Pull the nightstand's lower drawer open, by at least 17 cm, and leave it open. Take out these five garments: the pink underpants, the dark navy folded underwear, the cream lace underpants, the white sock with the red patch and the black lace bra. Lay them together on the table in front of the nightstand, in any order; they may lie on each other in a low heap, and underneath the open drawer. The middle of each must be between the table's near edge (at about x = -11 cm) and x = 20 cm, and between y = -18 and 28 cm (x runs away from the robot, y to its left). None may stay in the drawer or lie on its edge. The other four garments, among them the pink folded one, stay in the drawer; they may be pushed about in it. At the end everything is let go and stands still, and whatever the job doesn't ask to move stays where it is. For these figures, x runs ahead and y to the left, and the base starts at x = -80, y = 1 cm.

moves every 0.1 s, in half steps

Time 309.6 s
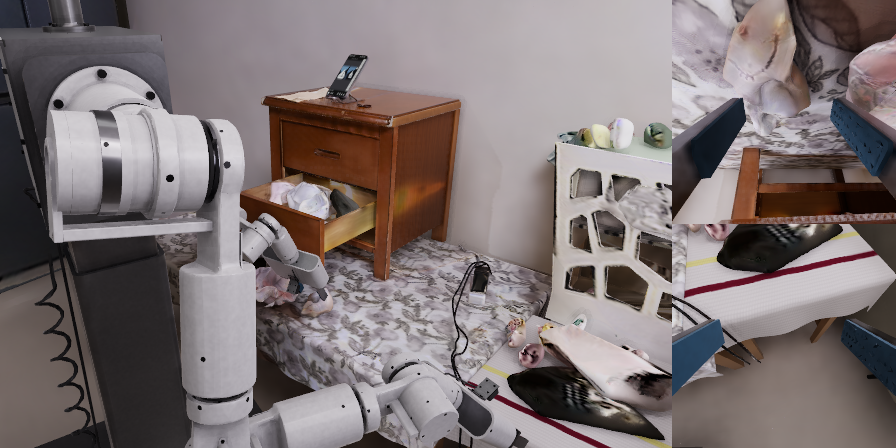C524 R575675416561569538554498416094e469619347 L486685542525586545415497552068e405604533 E523546

L473464429486500522500e529484475
L491478462492502510500e514492488
L498496494
hold
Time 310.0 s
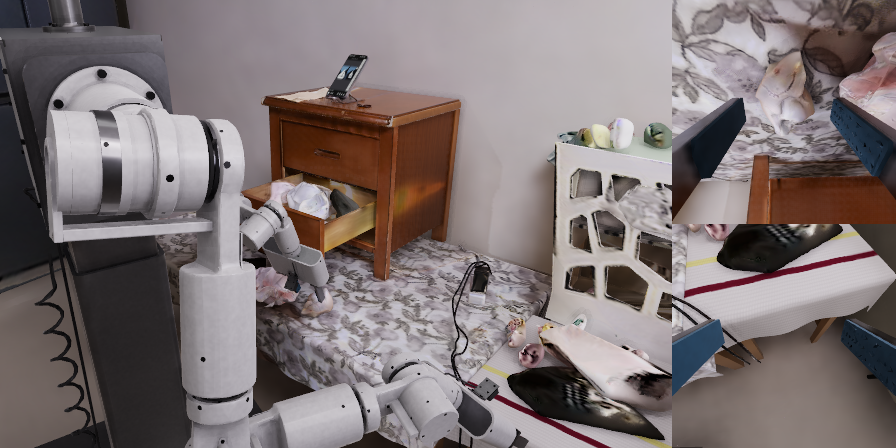C524 R575675416561569538554498416094e469619347 L485680534520589540415495553068e408601530 E523546

hold
hold
L507486503498494497500e505494504
L518448509489476491500e518482519
L533398514482460484500e533462538
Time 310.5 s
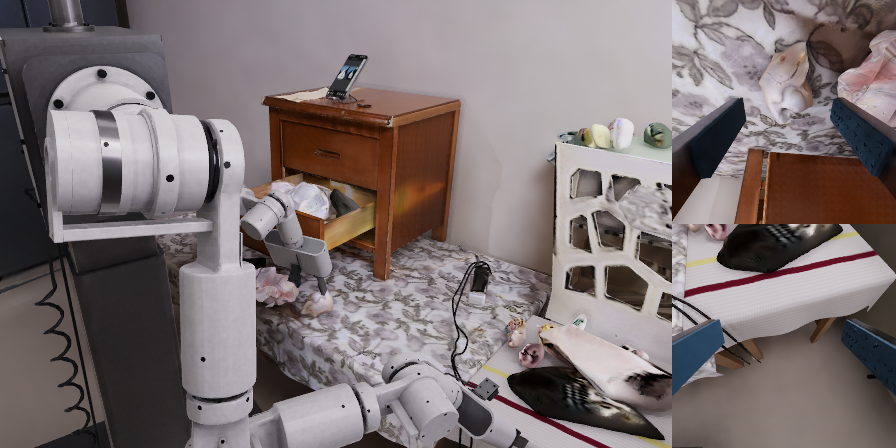C524 R575675416561569538554498416094e469619347 L487673535519591537409501542068e411598533 E523546

L539356512477452480500e541446550
L533332506473450477500e545436556
L524326500474456479500e540430555
L510336500479464483500e535432549
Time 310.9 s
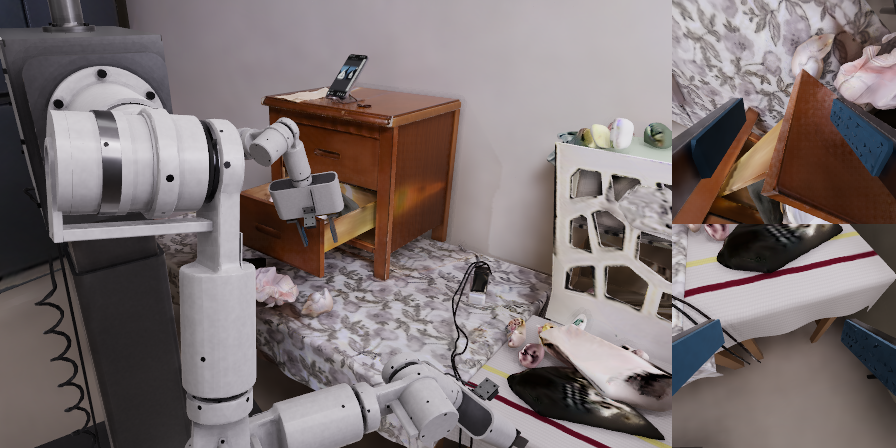C524 R575675416561569538554498416094e469619347 L493638536522594526402521506068e419586544 E523546

L501370497483476485500e525444536
L497420499490488492500e514466524
L499470498e506486508
L502494499
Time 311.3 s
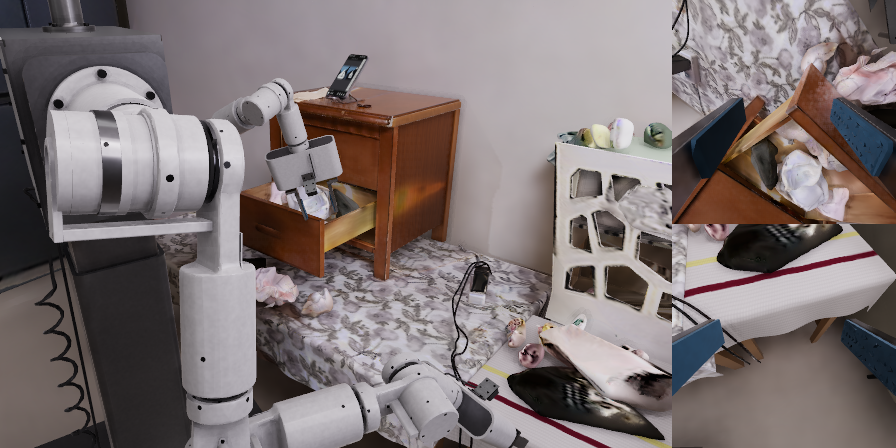C524 R575675416561569538554498416094e469619347 L493623536525594522404526496068e423579549 E523546

hold
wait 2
L500498507497494499500e498500501
L502496525491476497500e499498506
L505496543485456496500e498496508
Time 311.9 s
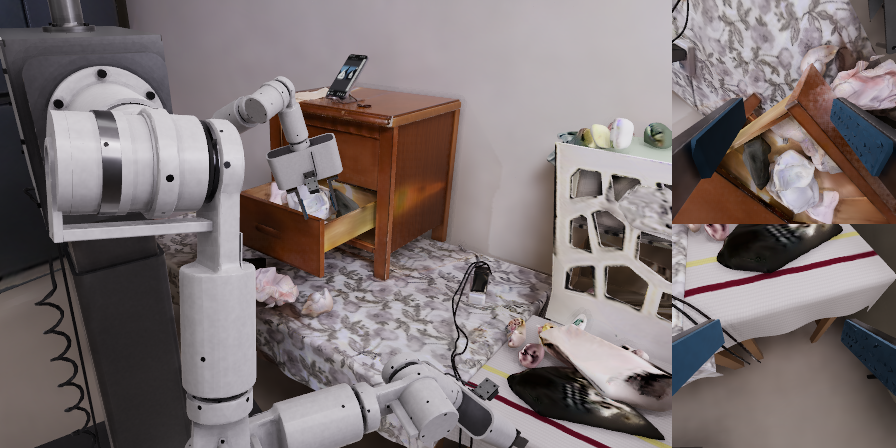C524 R575675416561569538554498416094e469619347 L493623539523595521405527482068e422579549 E523546

L504496560478440496500e498494511
L501496569472426495500e496494512
L496500573468418495500e496494512
L491504569467418498500e496494512
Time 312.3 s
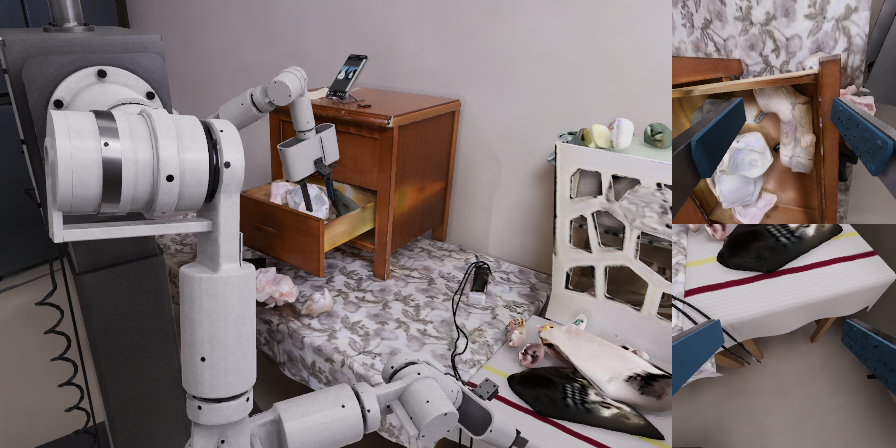C524 R575675416561569538554498416094e469619347 L492623554516598511433519428068e421577552 E523546

L487508559467420501500e496492512
L487510545467426501500e497494509
L486510533472438502500e496498508
L489508522479454502500e498498504
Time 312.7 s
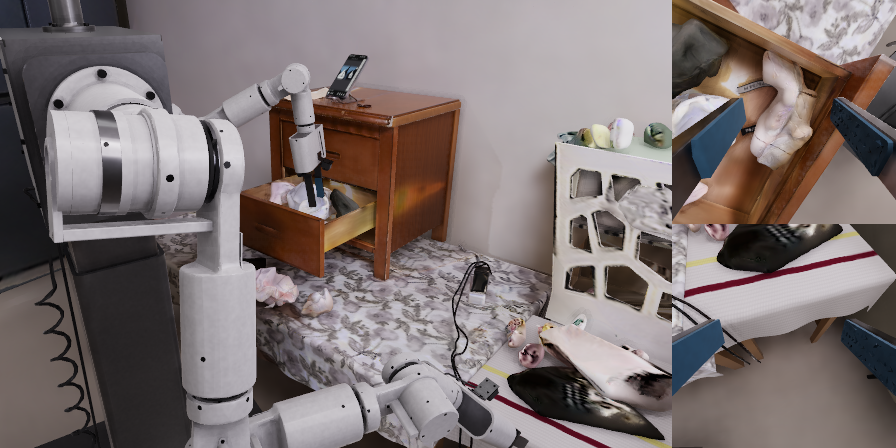C524 R575675416561569538554498416094e469619347 L489625563513599496478499402068e421576554 E523546

L495504511487474502500e498498501
L498502504496490501500e501498502
hold
hold
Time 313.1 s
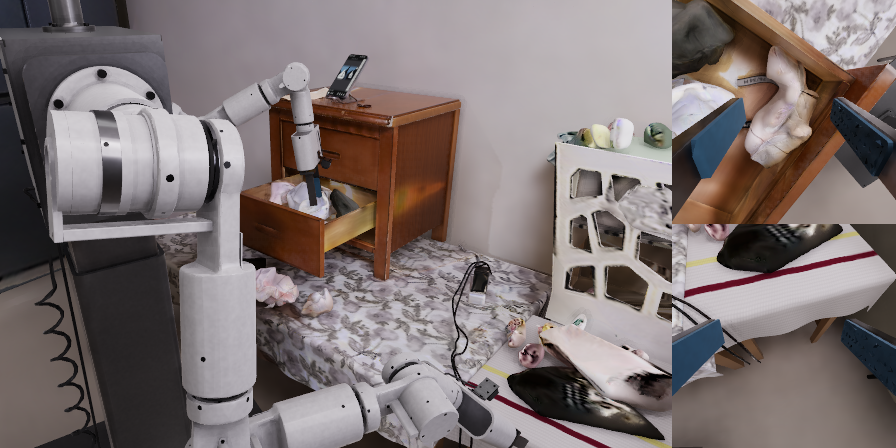C524 R575675416561569538554498416094e469619347 L489625564513599493487495401068e420576554 E523546

hold
hold
L506510498
L511520495
L507514496
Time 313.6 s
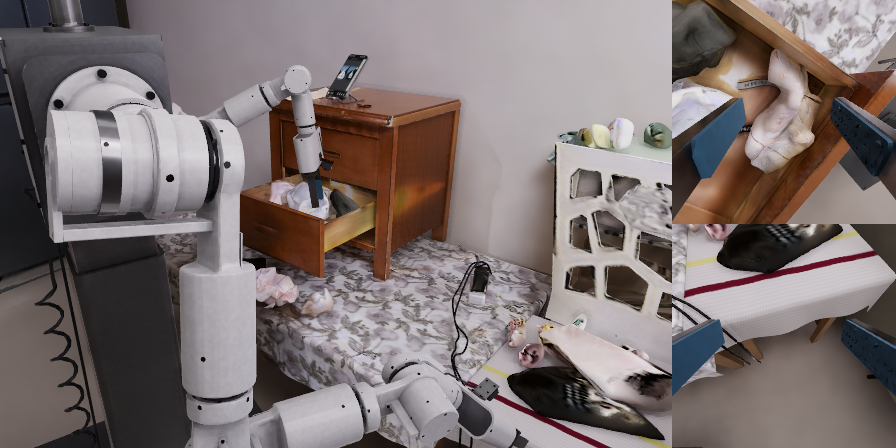C524 R575675416561569538554498416094e469619347 L490627565514599493488495401068e420576554 E523546

L503516498
L506524498e491502516
L505526497e491502518
L503524498
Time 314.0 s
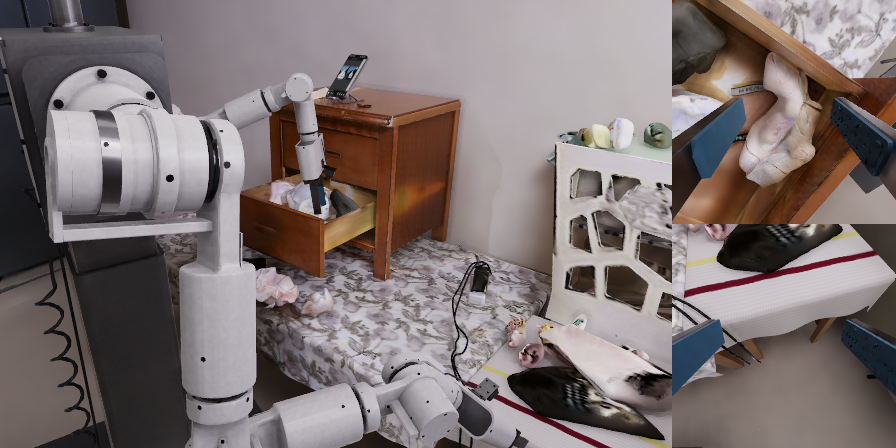C524 R575675416561569538554498416094e469619347 L492632564514599493487495401068e419577555 E523546

L502526499
L503526498
L503524498
L503524498
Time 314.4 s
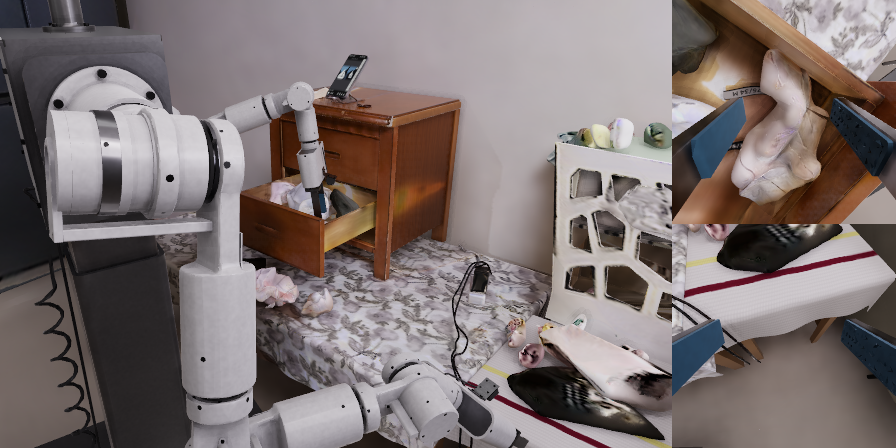C524 R575675416561569538554498416094e469619347 L492637563514599493488495401068e418578555 E523546

L503526498e494502509
L503526498e493500512
L502526499
L503524498
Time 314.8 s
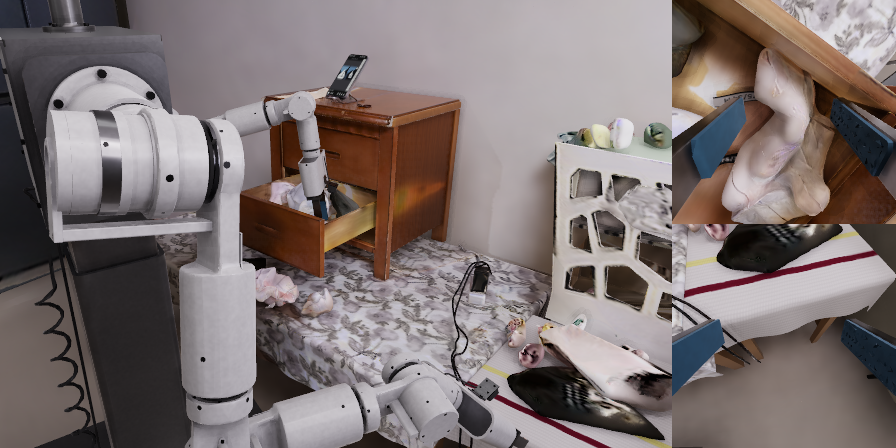C524 R575675416561569538554498416094e469619347 L493643563514599493487495401068e418579556 E523546

L503524498
L503524498
L503526498
L503526498
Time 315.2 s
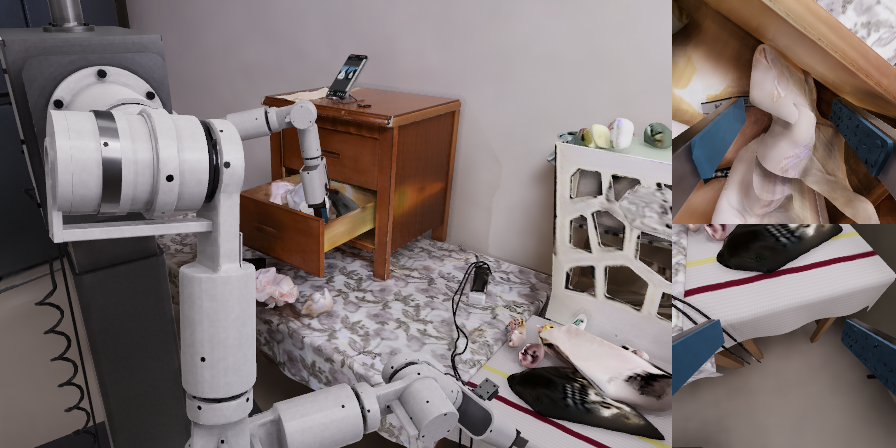C524 R575675416561569538554498416094e469619347 L494648563514599493488495401068e417580556 E523546

L502514499e497498509
L500504500e498496511
L498502501498500501495
L497502499498500501495
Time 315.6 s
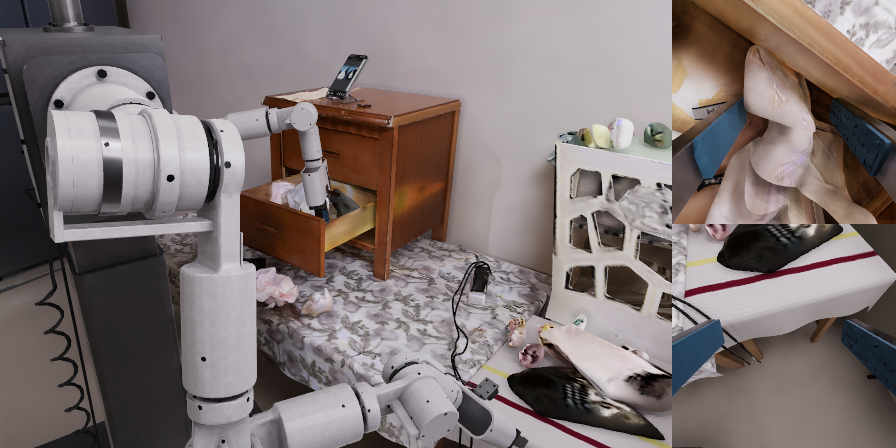C524 R575675416561569538554498416094e469619347 L495648562514599492488494401066e417579556 E523546

L497502499500500500490
L498502501500500500490
L500502500500500500490
L498502501500502500490
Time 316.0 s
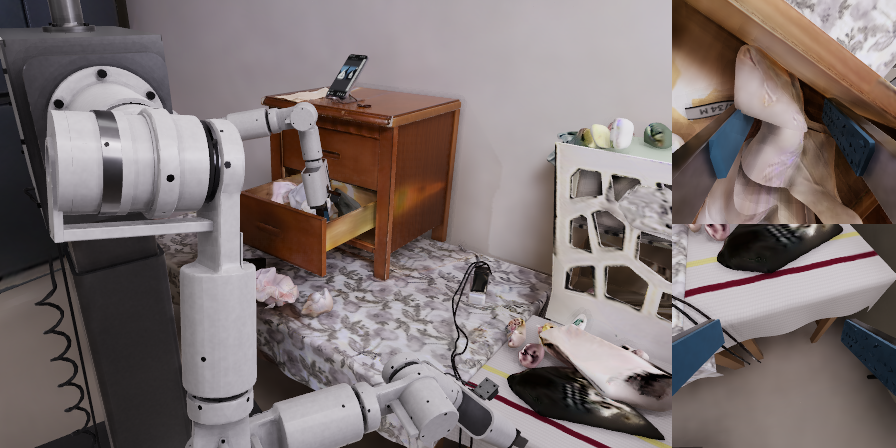C524 R575675416561569538554498416094e469619347 L495648562515598492488494401053e417579556 E523546

L498502501500502500490
L498502501500500500490
L498502501501500502490
L498502501501500502490
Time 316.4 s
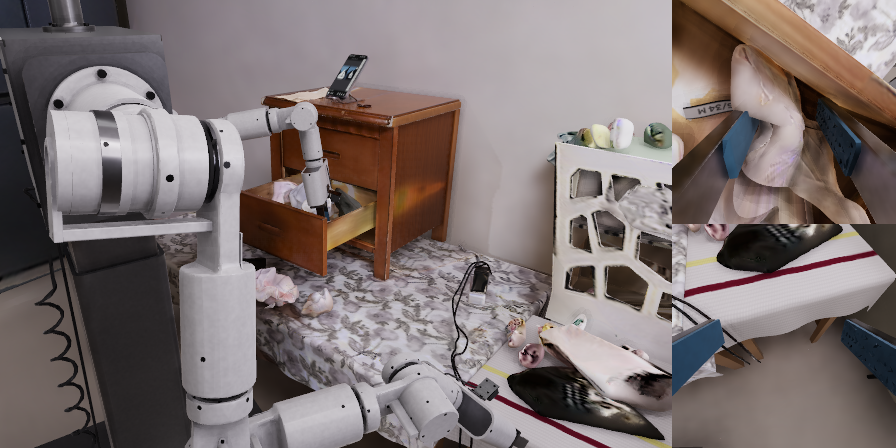C524 R575675416561569538554498416094e469619347 L496648562515599492487494401044e417579556 E523546

L497502499500500500490
L496506501501500502490
L497502499500500500490
L499502498500500500495
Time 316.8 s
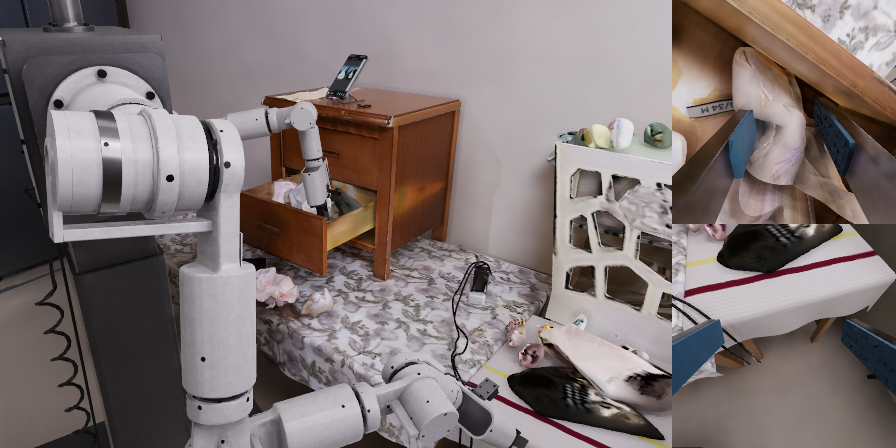C524 R575675416561569538554498416094e469619347 L495648562516599493487495401040e417579556 E523546

L497504499500500500495
L498490501500500500495
L499478503499500503505
L502476503
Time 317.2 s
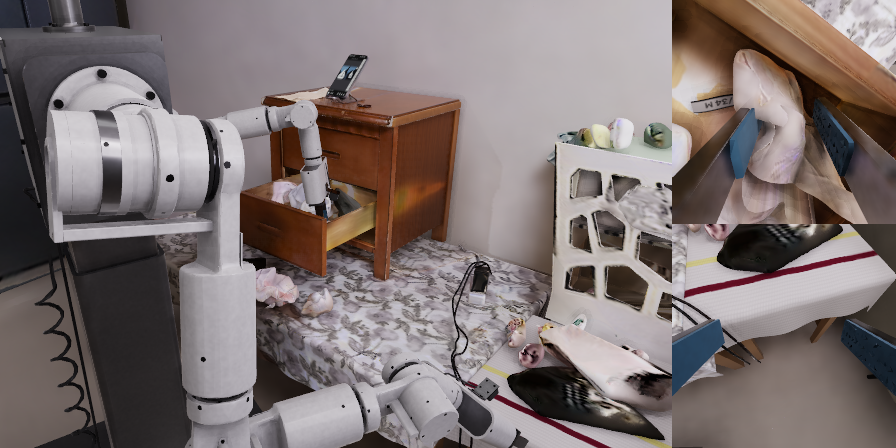C524 R575675416561569538554498416094e469619347 L494647563514599493487494401039e417579557 E523546

L504474502
L502474503
L502476503500500500505
L504474502
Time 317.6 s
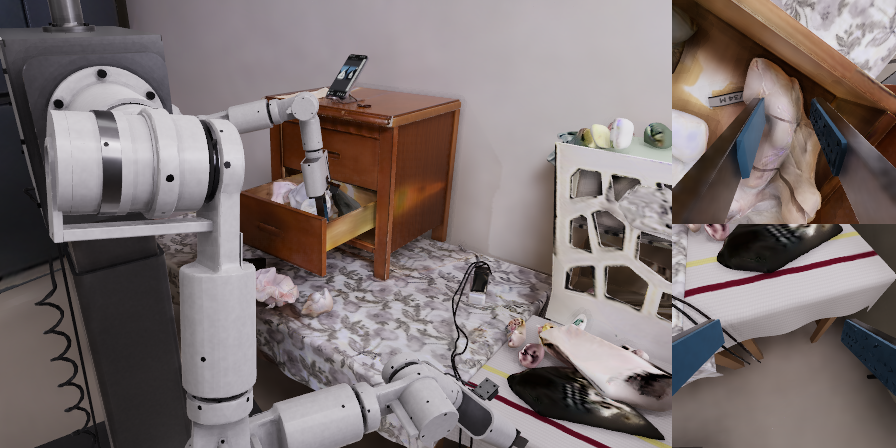C524 R575675416561569538554498416094e469619347 L494642564513599493487494401034e419576558 E523546

L502474503500500500505
L502474503e498486516
L501486502500500500505e497490514
hold
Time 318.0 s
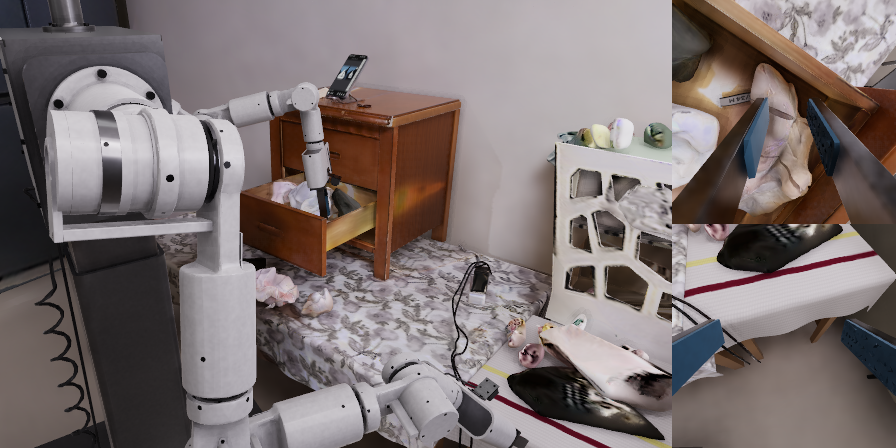C524 R575675416561569538554498416094e469619347 L495637564513599492487494401029e420573559 E523546

L500500500500500500505
hold
L500500500500500500505
hold
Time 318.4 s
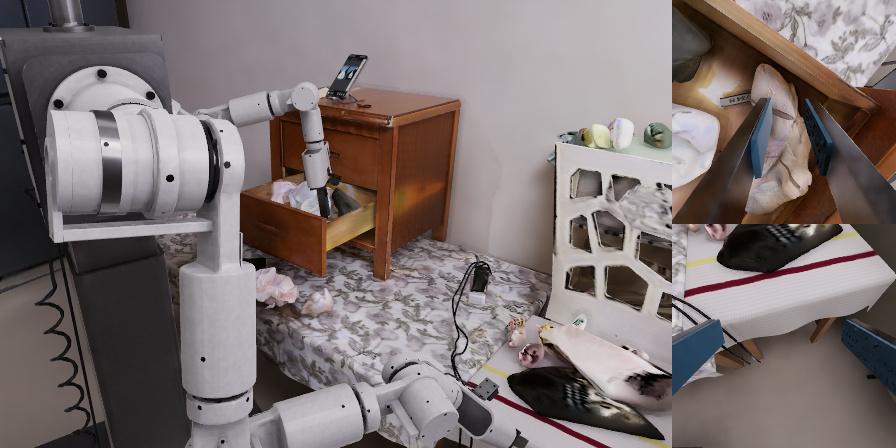C524 R575675416561569538554498416094e469619347 L495637564513599492487494401024e420573559 E523546

L500500500500500500505
hold
L500500500500500500505
hold
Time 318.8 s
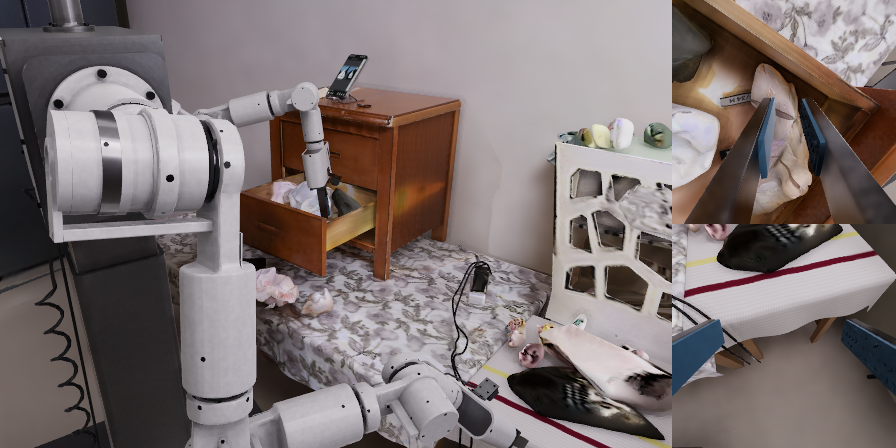C524 R575675416561569538554498416094e469619347 L495637564513599492487494401019e420573559 E523546

L500500500500500500505
hold
L502500499499500498505
hold
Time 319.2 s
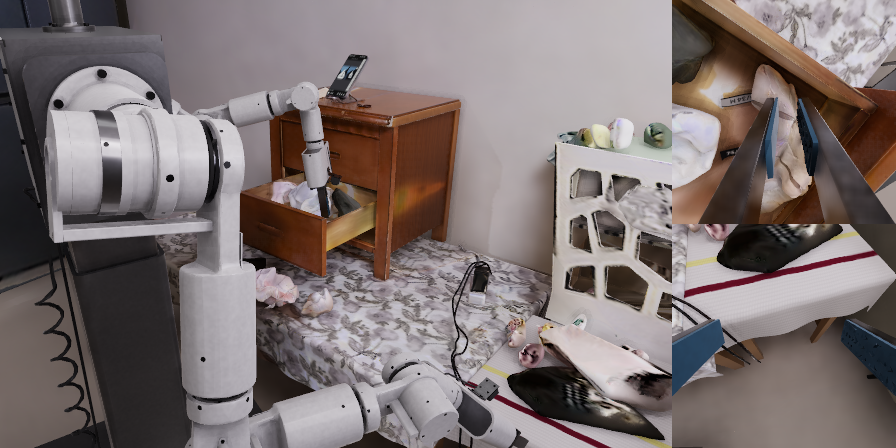C524 R575675416561569538554498416094e469619347 L495637564514599492486494401014e419573560 E523546

L500500500500500500505
hold
L500500500500500500505
hold
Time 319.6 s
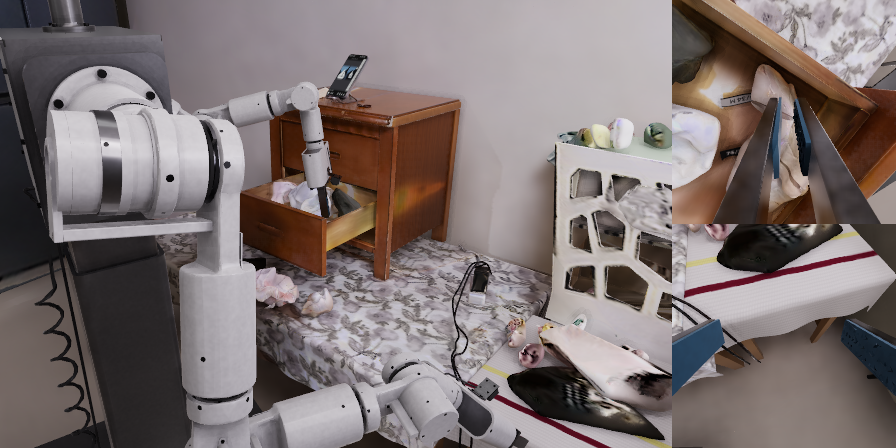C524 R575675416561569538554498416094e469619347 L495637564514599492486494401008e419573560 E523546

L500500500500500500505
hold
L500500500500500500505
hold
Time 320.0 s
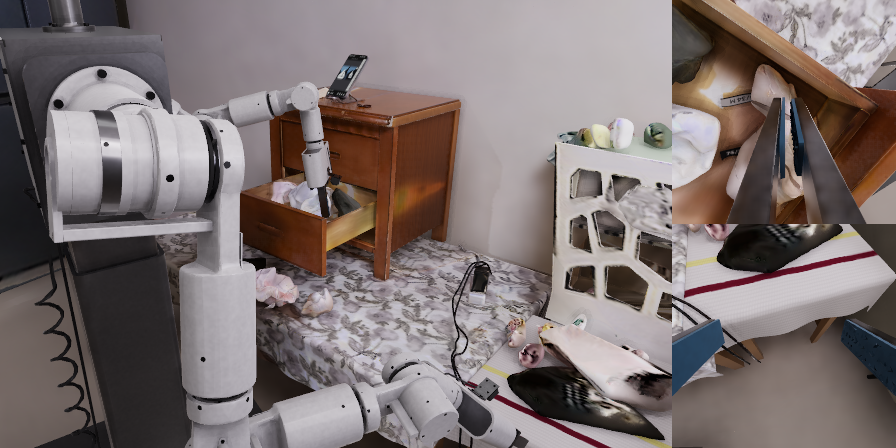C524 R575675416561569538554498416094e469619347 L495637564514599492486494401003e419573560 E523546

L500500500500500500505
hold
L500500500500500500505
hold
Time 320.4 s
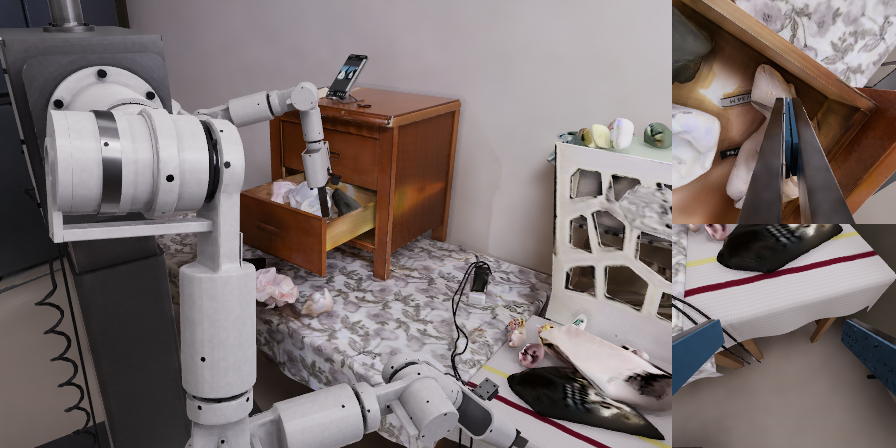C524 R575675416561569538554498416094e469619347 L495637564514599492486494401000e419573560 E523546

hold
L498498501499514498516
L498494501499530496516
L498494501499532496526
L498494501499532498517
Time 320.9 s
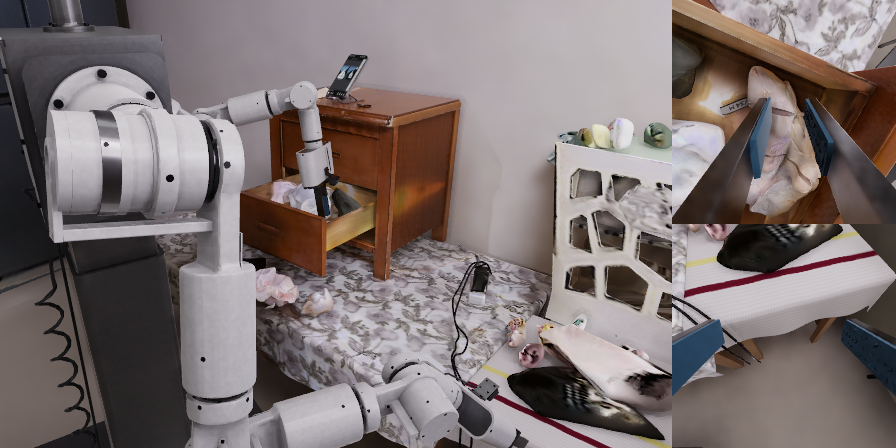C524 R575675416561569538554498416094e469619347 L494636563513598488466493406029e419572562 E523546

L499494503499534498525
L499492503498534497518
L498492501498532497526
L497492502498532497517
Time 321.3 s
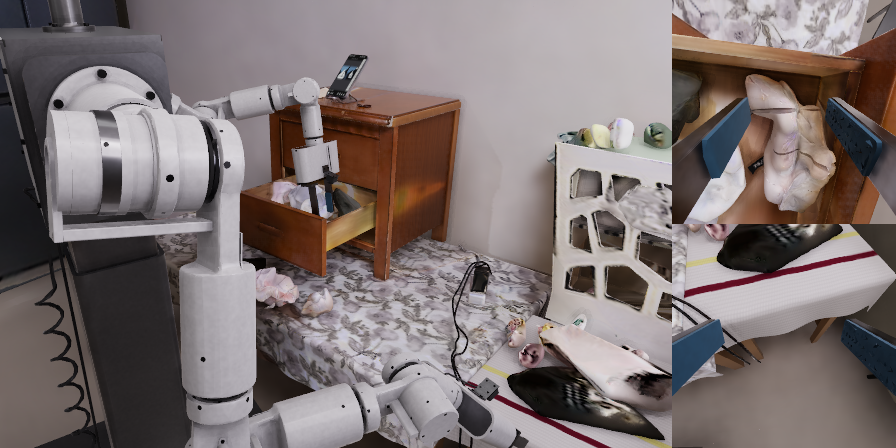C524 R575675416561569538554498416094e469619347 L494635564512598484443493418064e419568564 E523546

L498496501499518498508
hold
hold
hold
L501510497
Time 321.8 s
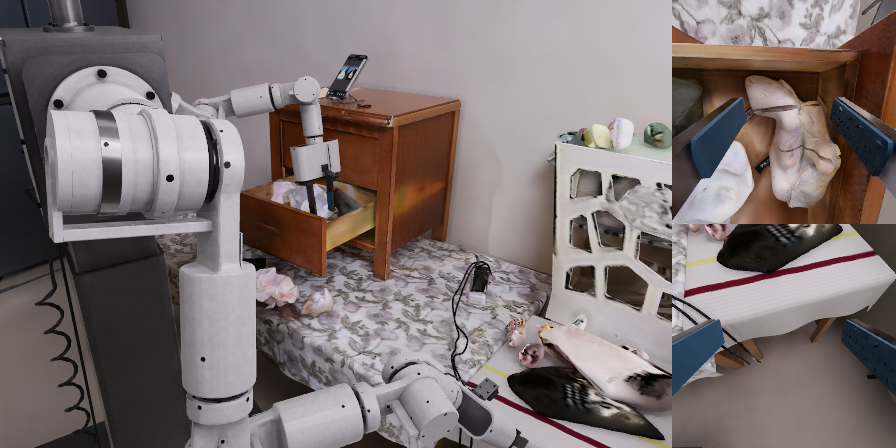C524 R575675416561569538554498416094e469619347 L494635564512598483439494421068e419567564 E523546

L500522490
L500516493
L498516494
L499522491
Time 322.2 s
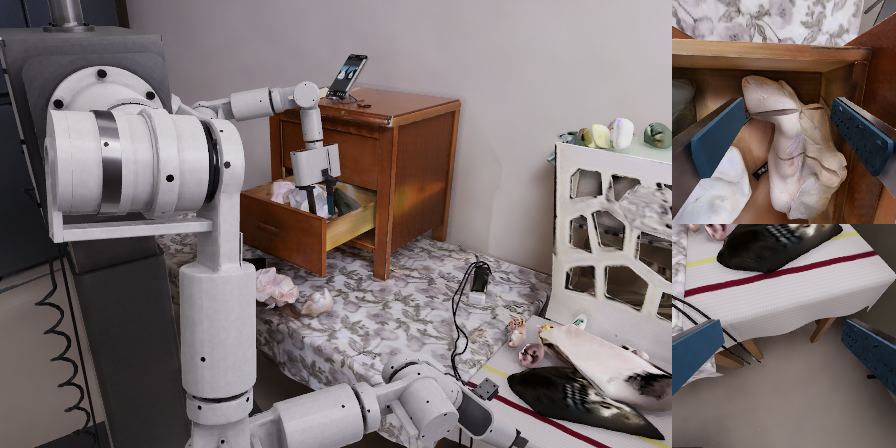C524 R575675416561569538554498416094e469619347 L494638563512598483439494421068e419569564 E523546

L501512494
L501516497
L502524499
L500518500
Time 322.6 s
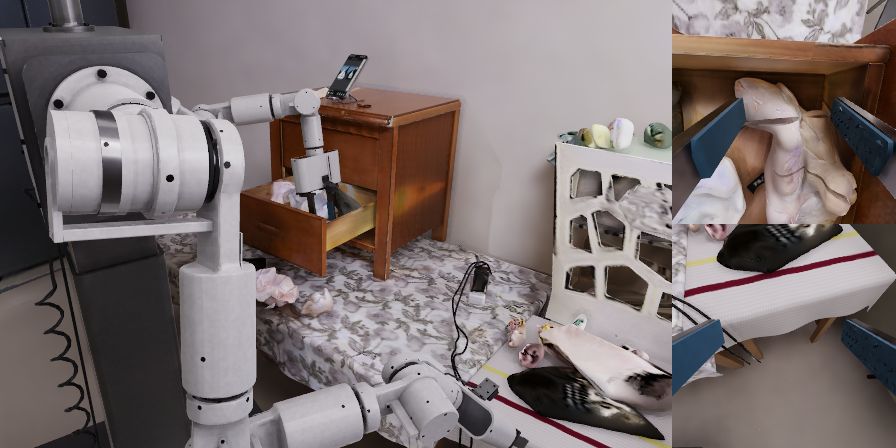C524 R575675416561569538554498416094e469619347 L494642563512598483440494421068e419571563 E523546

L500518500
L502526499
L500518500
L490510507
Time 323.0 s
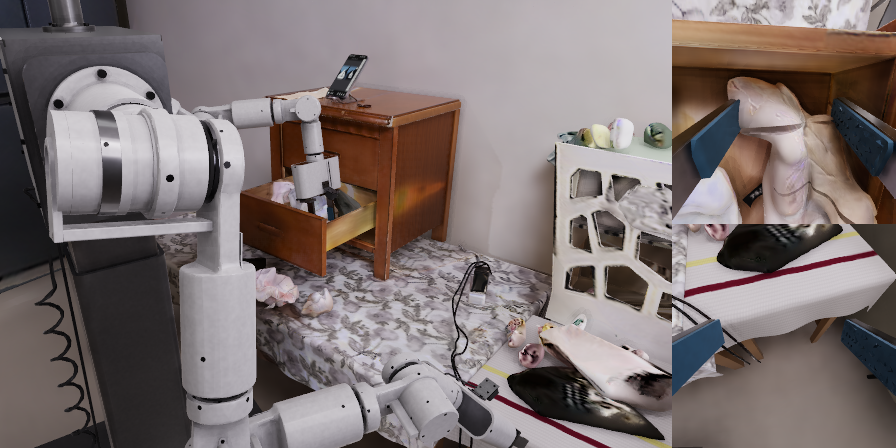C524 R575675416561569538554498416094e469619347 L494646562512598483439494421068e418572562 E523546

L483510514
L490506510
L488506511
L481508515
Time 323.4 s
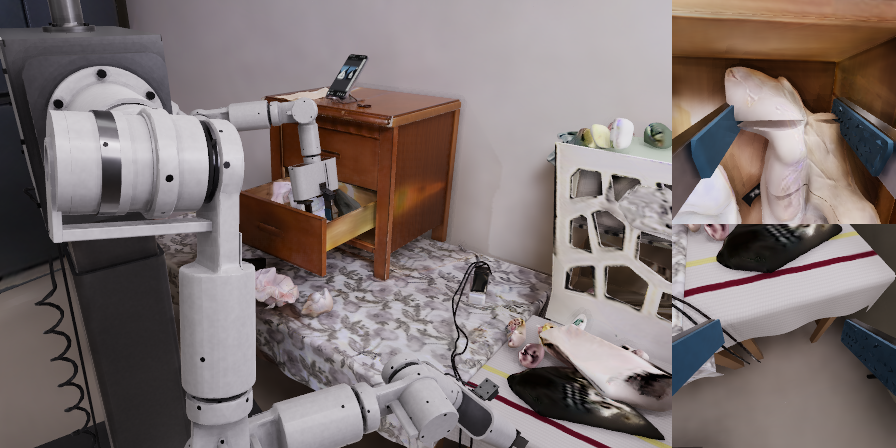C524 R575675416561569538554498416094e469619347 L492648565512598483439494421068e416574564 E523546

L478508517
L479506515
L488504508
L497502502
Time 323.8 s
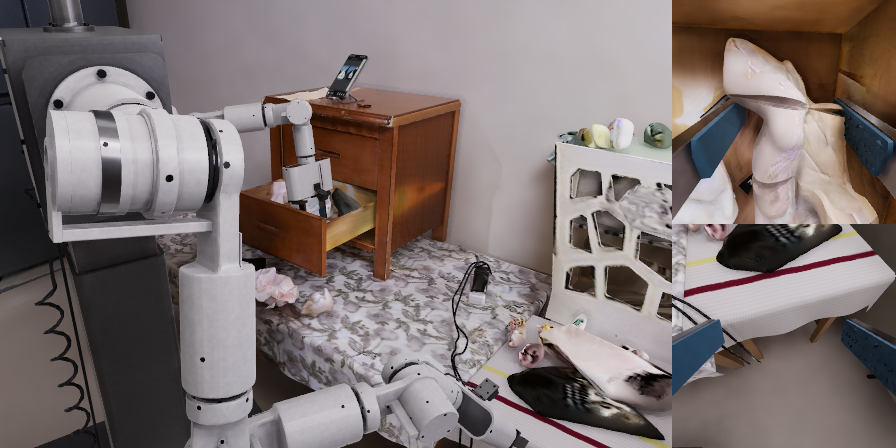C524 R575675416561569538554498416094e469619347 L488649567512598484439494421068e413576566 E523546

L500500500500500500495
L500500500500500500495
L500500500500500500490
L500500500500500500490
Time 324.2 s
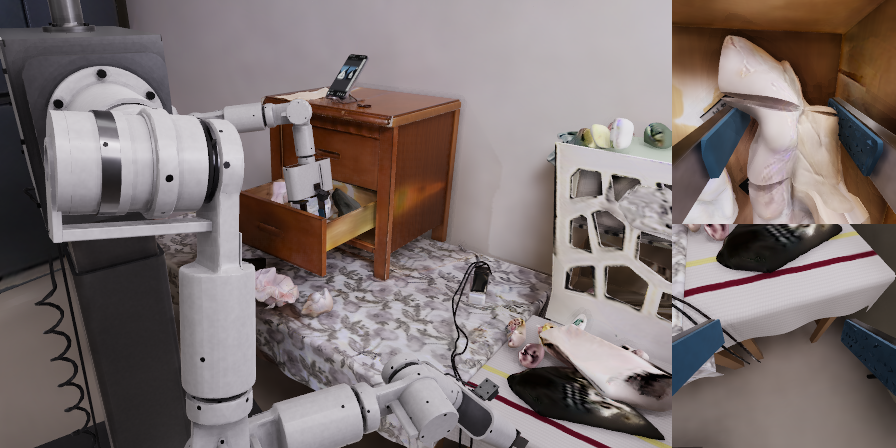C524 R575675416561569538554498416094e469619347 L488649567512598484439494421059e413576566 E523546

L500500500500500500490
L500500500500500500490
L500500500500500500490
L500500500500500500490
